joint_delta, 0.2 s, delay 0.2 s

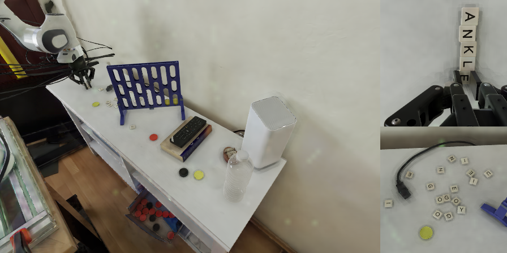R joints 65 57 -18 -101 33 153 116, 429 450 13, -1 0 -100, 100 0 -1, 18. Camera 182 -579 569, 50 51 -70, 70 -71 -3

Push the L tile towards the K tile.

R505501493499499496501483
